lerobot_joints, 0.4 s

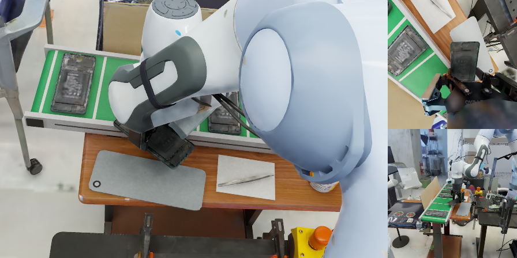R joints -6 26 16 -128 -14 151 -27, 530 105 71, -2 0 -100, -74 67 1, 75. Camera 1 200 893, 54 -18 -82, -9 -98 15
{"j1.pos": -5.9, "j2.pos": 25.8, "j3.pos": 15.8, "j4.pos": -127.7, "j5.pos": -14.3, "j6.pos": 151.2, "j7.pos": -27.0, "grip.pos": 85}

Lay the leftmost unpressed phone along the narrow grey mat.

{"j1.pos": -8.8, "j2.pos": 23.3, "j3.pos": 19.1, "j4.pos": -139.3, "j5.pos": -22.8, "j6.pos": 160.1, "j7.pos": -46.6, "grip.pos": 71}
